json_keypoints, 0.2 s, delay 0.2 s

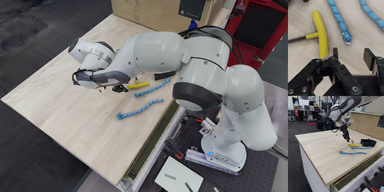R 533 43 95, -38 -36 -85, -58 81 -8, 49. Camera 132 472 841, 32 -47 -82, -83 -56 0
{"arm": {"points": [579.4, 86.0, 196.6, 553.3, 14.7, 97.4, 513.3, 70.7, 91.7]}}

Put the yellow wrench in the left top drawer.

{"arm": {"points": [631.2, 50.0, 159.1, 597.2, -27.2, 67.2, 551.2, 23.8, 67.0]}}
